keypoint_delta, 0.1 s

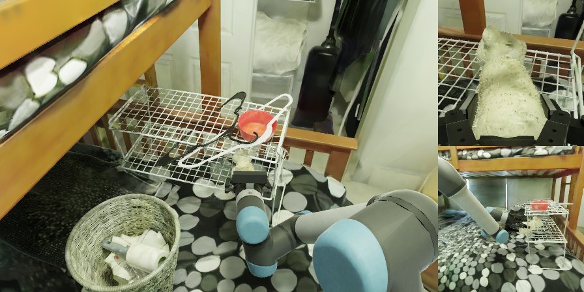R 87 752 736, 2 37 93, 100 0 -2, 59. Camera 989, 0 65 76, 100 0 0

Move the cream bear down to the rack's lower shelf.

R493509512556488506478487501
